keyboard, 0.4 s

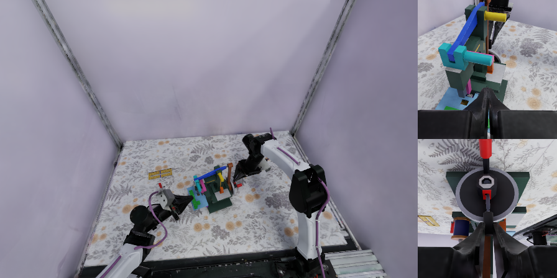R 121 758 475, -28 96 -7, 34 3 -94, 11. L -87 681 336, 81 -7 58, 58 -1 -81, 0. Camera 879, -1 72 70, 100 2 0

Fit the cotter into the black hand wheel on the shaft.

R> f1 x11
